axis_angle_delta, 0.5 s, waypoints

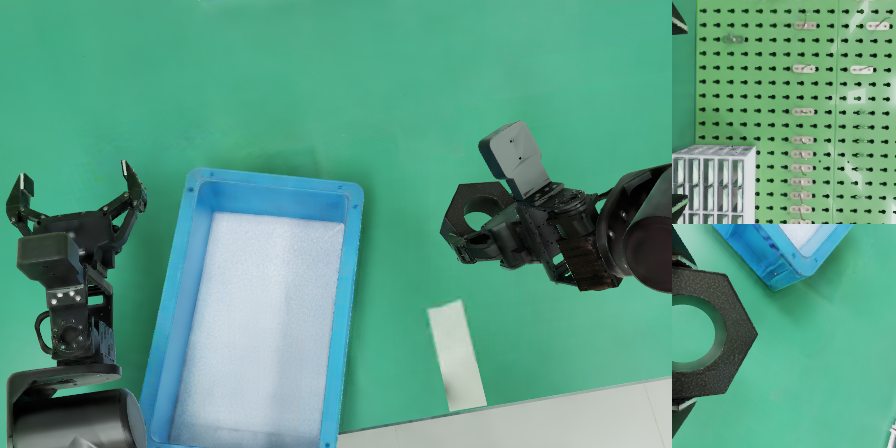R 515 -186 159, 50 25 -83, 45 -89 0, 86. L 617 279 263, 100 -1 9, -2 -100 2, 105. Camera 136 54 1089, 40 -6 -92, -15 -99 0

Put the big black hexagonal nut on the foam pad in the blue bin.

right position: -0.9 6.5 0.5; rotation: -0.01 -0.01 1.00 5.7; gripper: 4.5
left position: -1.2 4.4 0.0; rotation: 1.00 0.03 -0.07 0.7
